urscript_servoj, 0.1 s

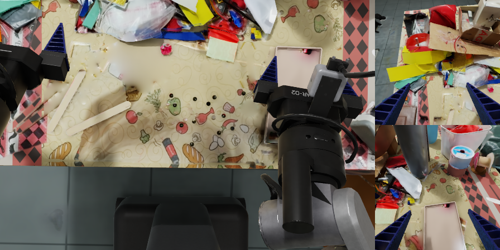R joints 5 -20 25 -130 24 67 -48, 393 -223 85, 82 -16 -55, -16 -99 4, 103. L joints -8 9 7 -137 14 84 92, 437 220 178, 79 -12 -60, -14 -99 1, 103. Camera 302 -2 715, -2 -3 -100, 1 -100 3
servoj([0.0829, -0.3532, 0.4426, -2.2723, 0.4180, 1.1704, -0.8394]) # right
rq_move(0) # right
servoj([-0.1416, 0.1496, 0.1242, -2.3939, 0.2435, 1.4683, 1.6025]) # left
rq_move(0) # left

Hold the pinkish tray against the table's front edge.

servoj([0.1472, -0.3938, 0.5759, -2.2388, 0.5579, 1.0891, -0.6826]) # right
